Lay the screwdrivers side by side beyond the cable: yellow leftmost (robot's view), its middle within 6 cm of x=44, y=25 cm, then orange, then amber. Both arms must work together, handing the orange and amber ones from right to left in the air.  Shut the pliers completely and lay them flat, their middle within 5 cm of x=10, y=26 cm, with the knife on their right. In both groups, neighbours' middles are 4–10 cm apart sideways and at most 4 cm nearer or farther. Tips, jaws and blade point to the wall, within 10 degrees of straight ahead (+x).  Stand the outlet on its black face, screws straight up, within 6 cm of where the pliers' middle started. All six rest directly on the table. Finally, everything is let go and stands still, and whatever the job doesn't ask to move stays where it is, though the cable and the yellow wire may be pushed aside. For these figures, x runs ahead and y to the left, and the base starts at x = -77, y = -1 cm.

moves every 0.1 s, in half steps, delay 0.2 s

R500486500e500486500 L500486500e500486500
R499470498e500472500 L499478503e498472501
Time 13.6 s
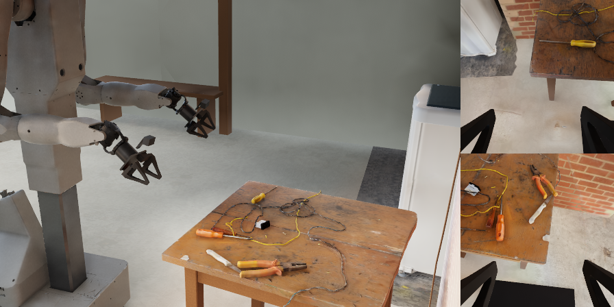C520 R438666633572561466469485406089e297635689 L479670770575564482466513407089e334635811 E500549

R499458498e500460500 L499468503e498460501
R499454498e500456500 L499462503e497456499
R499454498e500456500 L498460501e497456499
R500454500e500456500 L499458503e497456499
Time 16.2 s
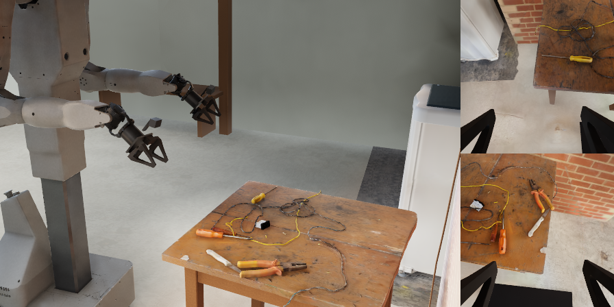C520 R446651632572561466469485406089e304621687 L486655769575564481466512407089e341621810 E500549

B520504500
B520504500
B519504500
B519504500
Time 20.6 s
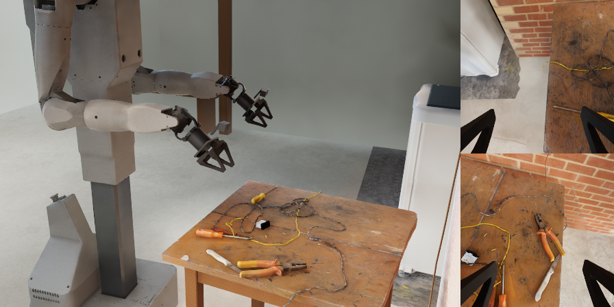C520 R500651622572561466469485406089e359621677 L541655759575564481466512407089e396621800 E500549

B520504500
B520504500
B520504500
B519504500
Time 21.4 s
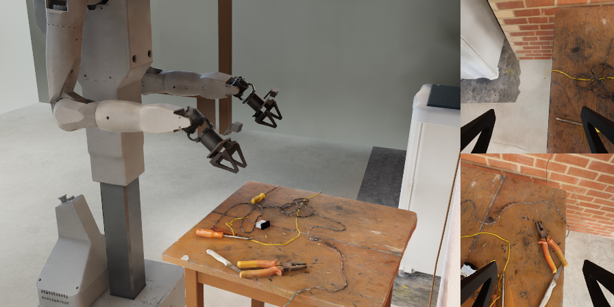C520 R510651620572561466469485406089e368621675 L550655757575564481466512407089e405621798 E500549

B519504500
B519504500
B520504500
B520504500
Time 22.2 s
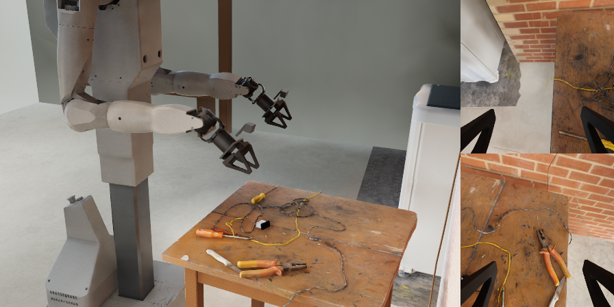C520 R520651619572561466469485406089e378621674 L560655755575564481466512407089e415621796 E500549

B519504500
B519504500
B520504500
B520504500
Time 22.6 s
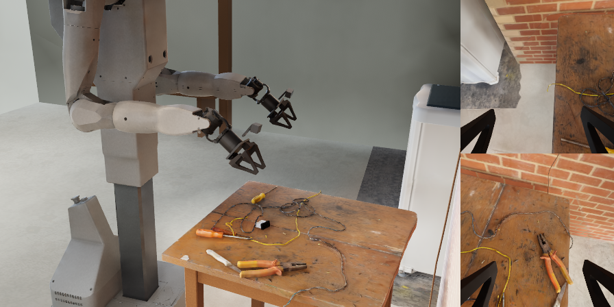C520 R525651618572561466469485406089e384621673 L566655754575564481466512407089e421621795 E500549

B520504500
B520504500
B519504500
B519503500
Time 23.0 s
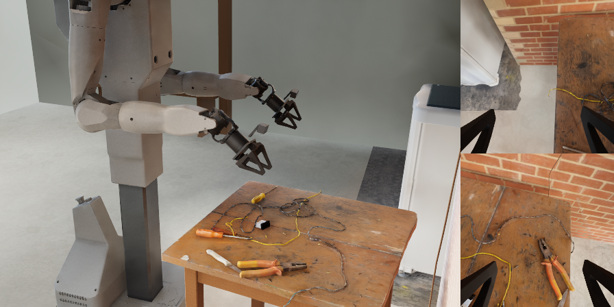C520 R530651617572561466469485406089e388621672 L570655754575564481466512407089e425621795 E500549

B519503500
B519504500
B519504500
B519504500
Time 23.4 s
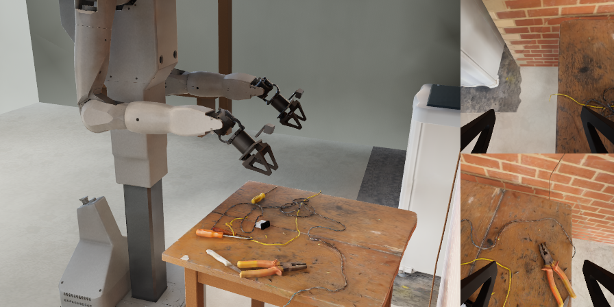C520 R534651616572561466469485406089e393621671 L575655753575564481466512407089e430621794 E500549

B520504500
B520504500
B520504500
B519504500
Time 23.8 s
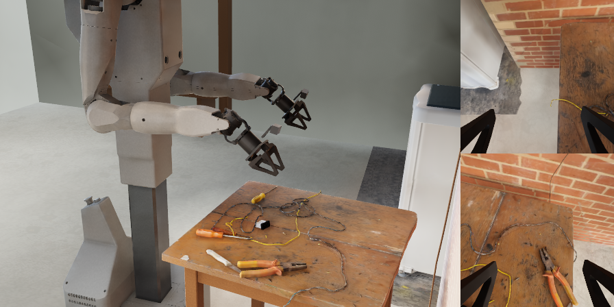C520 R539651615572561466469485406089e398621670 L580655752575564481466512407089e435621793 E500549

B519504500
B519504500
B519504500
B520504500
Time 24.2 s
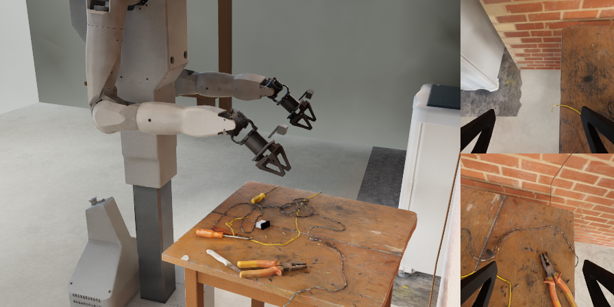C520 R544651614572561466469485406089e403621669 L585655751575564481466512407089e440621792 E500549

B520504500
B520504500
B519504500
B519504500
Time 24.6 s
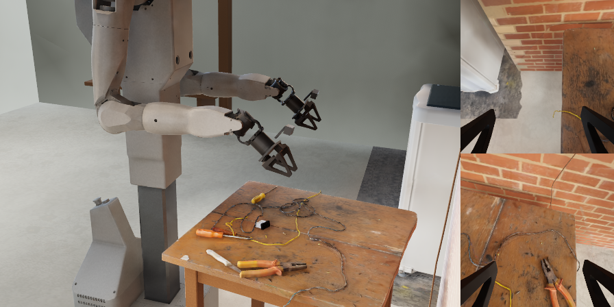C520 R550651613572561466469485406089e408621668 L591655750575564481466512407089e445621791 E500549

B519504500
B519504500
B520504500
B520504500
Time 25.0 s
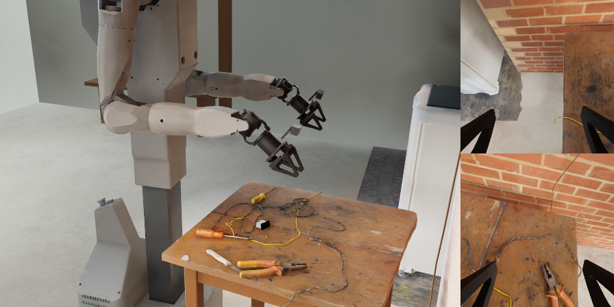C520 R555651612572561466469485406089e413621668 L595655749575564481466512407089e450621790 E500549

B520504500
B520504500
B519504500
B519504500
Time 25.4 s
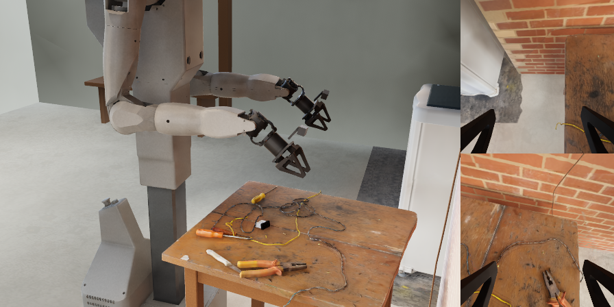C520 R559651612572561466469485406089e418621667 L600655748575564481466512407089e454621789 E500549

B519504500
B519504500
B520504500
B520503500
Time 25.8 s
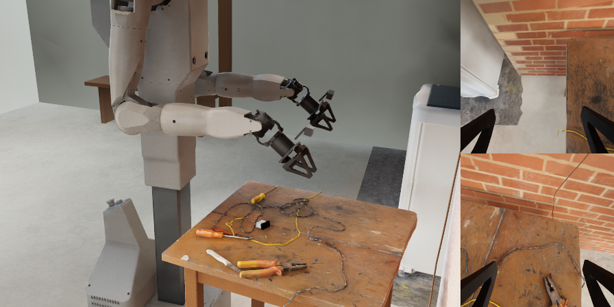C520 R564651611572561466469485406089e423621666 L605655747575564481466512407089e459621788 E500549

B520503500
B519504500
B519504500
B519504500
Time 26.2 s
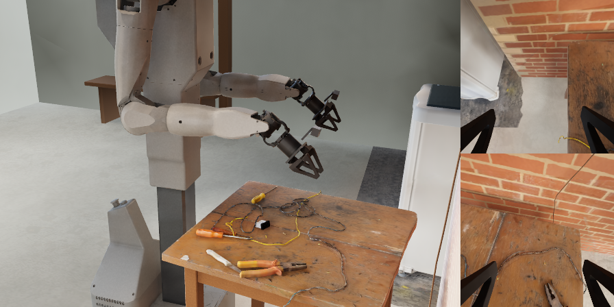C520 R569651610572561466469485406089e428621665 L610655746575564481466512407089e464621787 E500549

B519504500
B519504500
B515503500
B510502500
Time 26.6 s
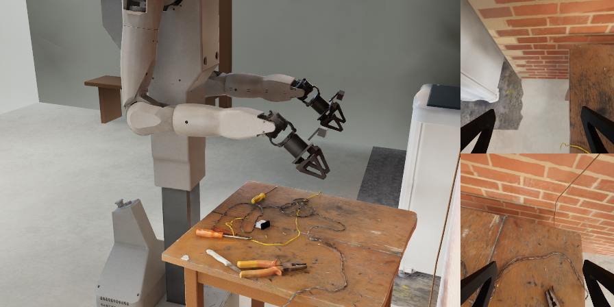C520 R574651609572561466469485406089e432621664 L615655745575564481466512407089e469621787 E500549

B505502500
hold
hold
hold
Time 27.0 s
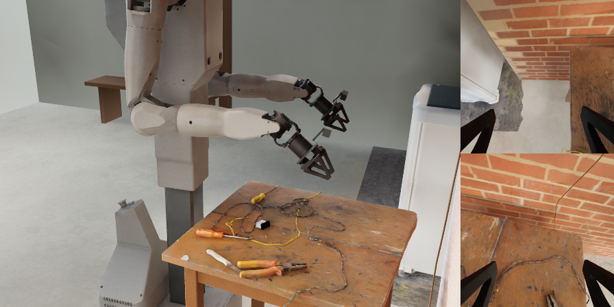C520 R576651608572561466469485406089e435621664 L617655745575564481466512407089e471621786 E500549

R490512501504500507460 L490512501503500510460
R480524504507502516460 L480526502504498520460
R467542509513502527471 L468542504506496532471
R459554511517502532491 L461554502507496540492
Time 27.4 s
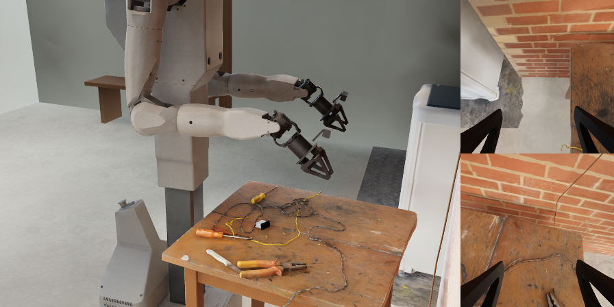C520 R574653609568565467469485406054e435621663 L614658746571569484466512407054e472621786 E500549

R454564513521502537500 L444572510508496544500
R472536505512502523500 L473534496505498528500
R465538495509502529500e468436268 L463548508511500539500e646424715
R450550489513502540500e486414237 L454572538520496555500e684404715
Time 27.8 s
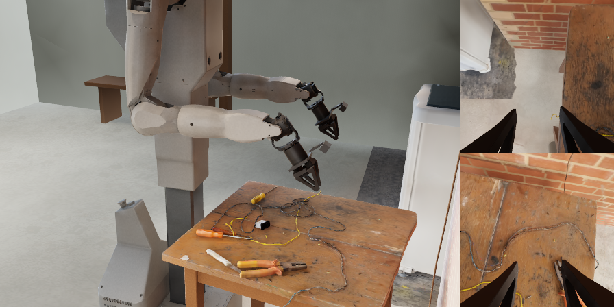C520 R566666613552582476470491405045e435620658 L605668741554583484465504406045e477620790 E500549

R426578486521504556500e509394226 L434596543524494572500e709388697
R398606485526506572500e533374220 L406622548527492588500e722378670
R373630485530508585500e557360229 L387642566533486601500e724374639
R339646483531508595500e560356247 L364650574532470599500e677402598
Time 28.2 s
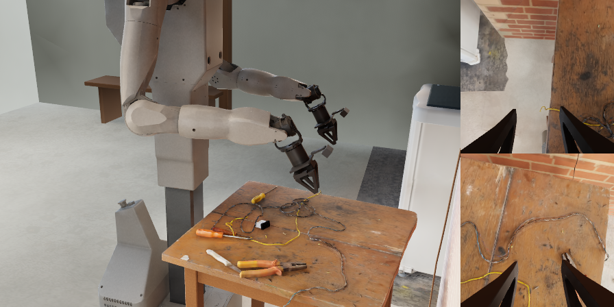C520 R567670619545588485474497404045e435613636 L602674737540590484463499407045e491614806 E500549

R309656474530510599500e564356271 L344650576532452597500e678392587
R277648468523510591500e528368303 L334634565527434582500e680376593
R254638467515510579500e493382336 L326616555524418566500e677368590
R242614471506508557500e448390359 L327596550522402549500e661374580
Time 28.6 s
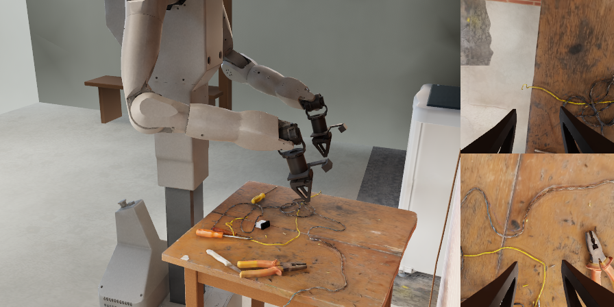C520 R556684628522598499477504403045e438604617 L589686731519597485471491405045e506606814 E500549

R243592485499506536500e414402385 L331582555523390537500e635388565
R254570506495502518500e391414411 L334572558523382526500e603410551
R272552530495498504500e380426436 L336562551523380518500e568438535
R292542547494494496500e381440459 L339552536520384510500e533468517
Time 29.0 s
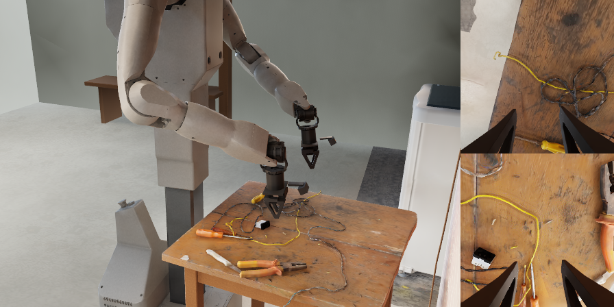C520 R530696627508600499475501403045e431594604 L576694726512599488498488401045e517600818 E500549

R319534552495492491500e393454480 L342542513516388503500e502496499
R353534552499494490500 L347536495512394498500
R377536555501494489500 L352530477508400493500e441544473
R402542542500496494500 L349534457506406492500e410564458
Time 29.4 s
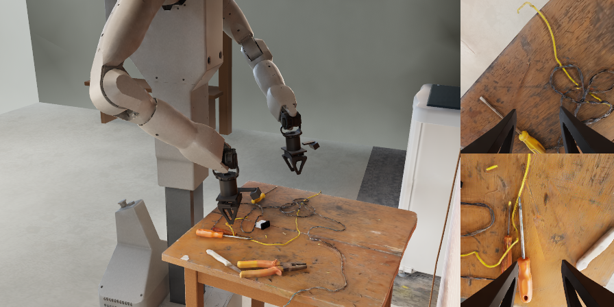C520 R492706638514599496479499402045e412586598 L560700729515599500550492413045e518599819 E500549

R417546536 L340538441501414491500e385578443
R444540522 L344554435501436496500e373578434
R463534521e479514526 L359566435499458496500e371572428
R484518516e485510520 L392562447499478498500e393554436
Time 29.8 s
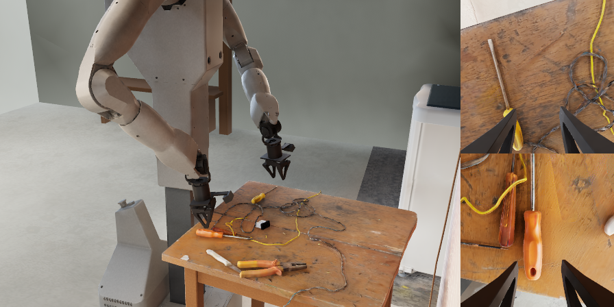C520 R478714643515599495480498402045e405585600 L541705722518598507579490439045e507606813 E500549

R494506513 L419554463501490502500e418536449
R495500510 L456528481
R499498504 L492504494
R501498504 L518494503
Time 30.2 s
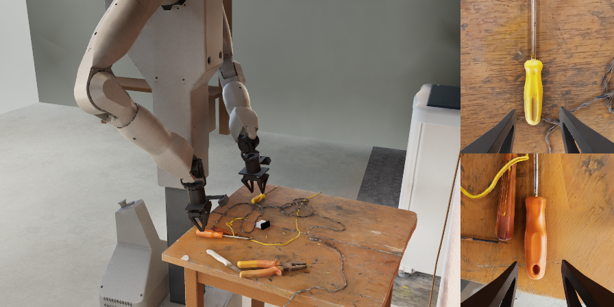C520 R476716644516599495480499402045e404587602 L523716713516598508584491447045e492615804 E500549

R501498504 L515494501
L508496499
L506498500
L504496501
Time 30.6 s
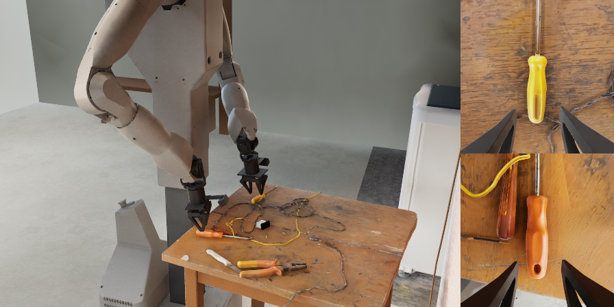C520 R476716645516599496480499402045e404587602 L525715713517598509585490448045e491615803 E500549

L504496499
L502496499
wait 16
R498502501 L501504502
R496508501499500498500 L501508504500502500500
R497508503 L501508502
R497508503 L501508502500502500500e477502495
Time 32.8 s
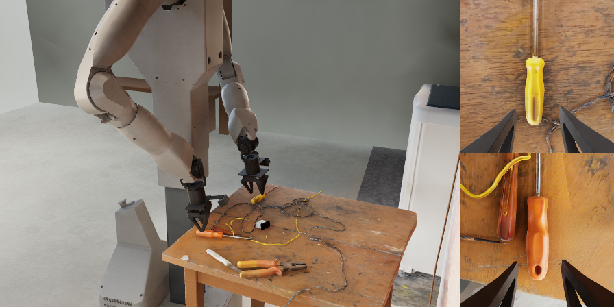C520 R477717644517598495480499402045e404587603 L526716714518598509584489447045e490615803 E500549

R496512506 L501508502e475504494
R497510503 L491510505501502502500
R499510503 L478514497
R503510501 L488514495
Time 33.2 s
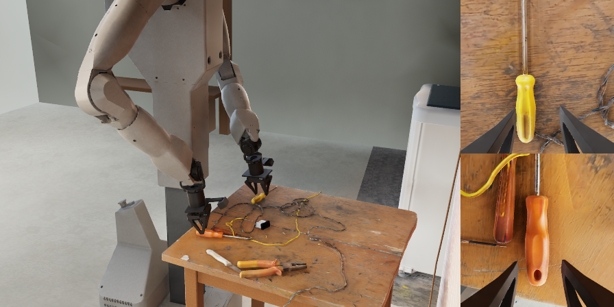C520 R476719645517598495480499402045e404589604 L528718716520598509583488446045e489616803 E500549

R503506501 L495508497
R501504502 L495508497
R503506501 L494510496e480504490
R502508499 L493512498e478504490
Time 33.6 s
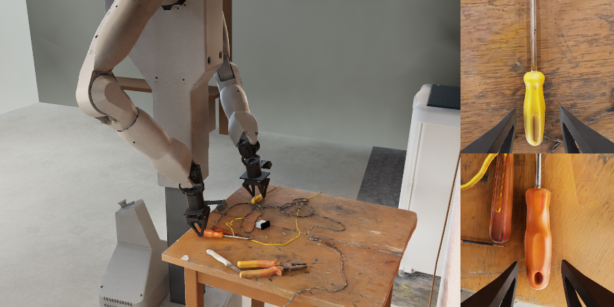C520 R475721645517598496480499402045e404590605 L528720716519598509583489445045e488616802 E500549

R502508499 L488510495
R504506501 L487510498
R504506501 L492510496
R504506501 L494510496
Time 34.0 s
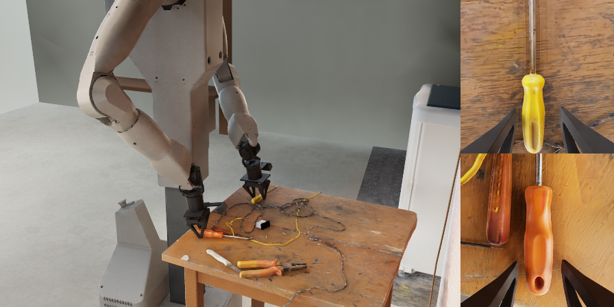C520 R475723645517598496480499402045e404590606 L528722716519598509583489446045e486617800 E500549

R500500500 L500500500
L500500500
R500500500
R500498500
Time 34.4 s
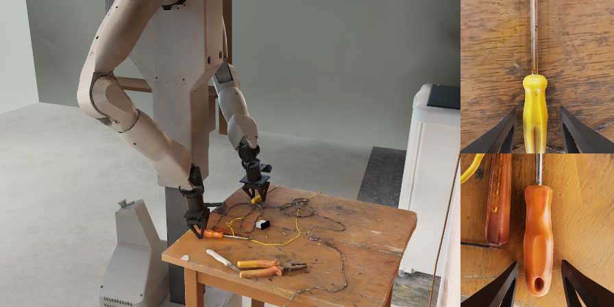C520 R475723645517598496480499402045e404591606 L528723716519598509583489445045e485617800 E500549

R499496498
R499494498
R501494497
R501492497 L500496500
R500490500 L500494500
R499492498500500500460 L500494500502500499460
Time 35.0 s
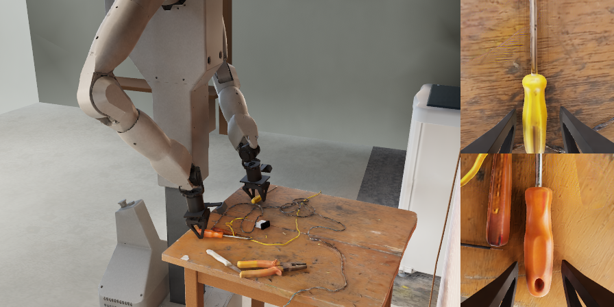C520 R475723646517598496480499402045e404590606 L528723716519598509583489445045e485617800 E500549

R496496493499500503460 L500496500502500499460
R495498491499500503469 L497496499500500500470
R498498492498500501476 L498496501500500500478
R498496494498500501476 L498498501500500500478
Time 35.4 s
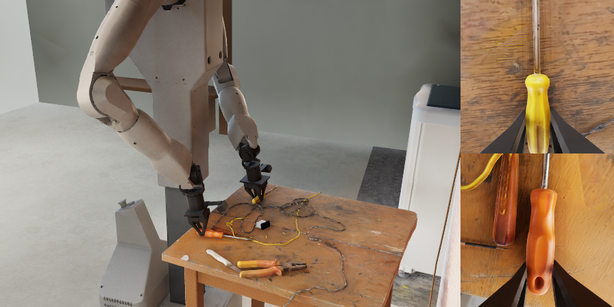C520 R476722646518598496480500402024e404590606 L528723716519598509583489445023e485617800 E500549

R498496494498500501476 L499496498500500500478
R483488499500500506490 L499476498
R468478504502500512490 L500454500
R458470505502500514490 L501440497
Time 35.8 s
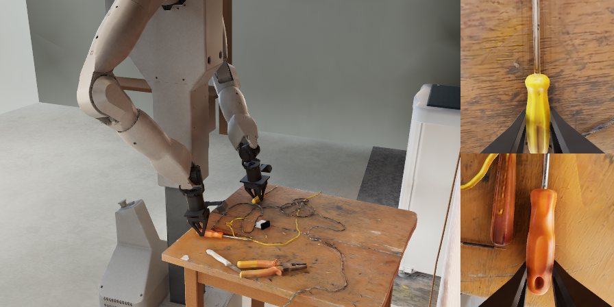C520 R475722646516599497480500402024e404589605 L527722715518598509583490446023e486616801 E500549

R455468504501500516490 L509438503
R457466504502500518490 L510462505
R462466506504500518490 L513484502
R466464505504500518490 L511496503
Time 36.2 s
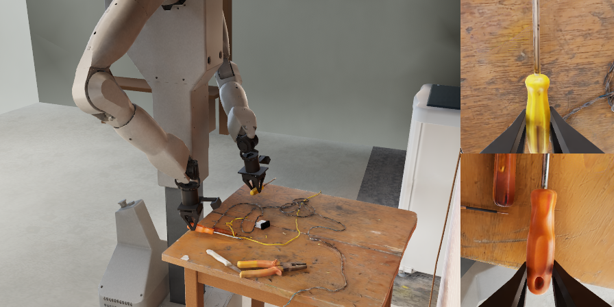C520 R466716648504600499480500402024e402586602 L525712715518598509583490445023e489615805 E500549

R465464503502498518490 L503498501
R469464502501498515490
R475468502501500510490 L503498501
R479472501501500508490e486488496
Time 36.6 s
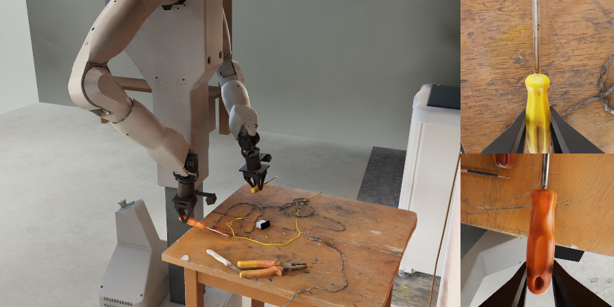C520 R459710649492600502480500402024e400582600 L527712715518598509583489445023e490614806 E500549

R487484498e489494499
R490486501
R489484504
R496480501499500496490
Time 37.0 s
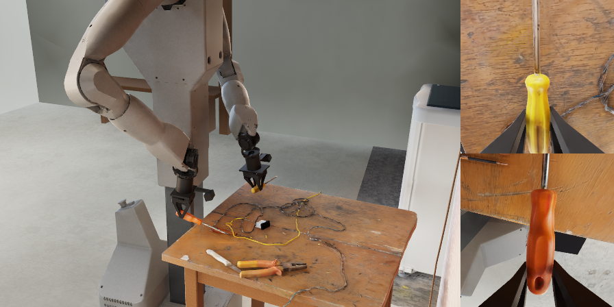C520 R457706649489599502480500402024e398580598 L527712715518598509583489445023e490614806 E500549

R493482498
R491484499
R493484498497500499490
R497486497
